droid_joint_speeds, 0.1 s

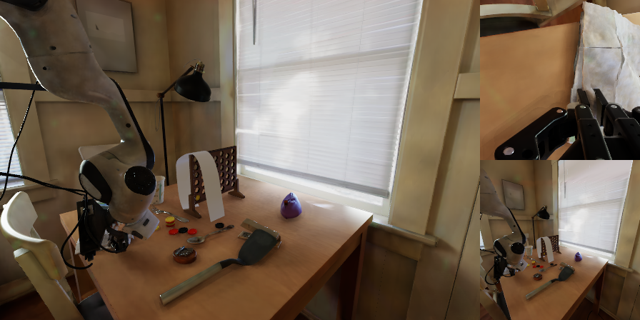R joints 18 21 -1 -145 90 139 -58, 365 235 20, -4 68 -73, 18 72 67, 12. Camera 176 -502 431, 70 68 -23, 70 -72 0

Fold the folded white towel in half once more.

[0.30, -0.50, 0.08, -0.15, -1.07, 0.61, 1.49, 1.00]
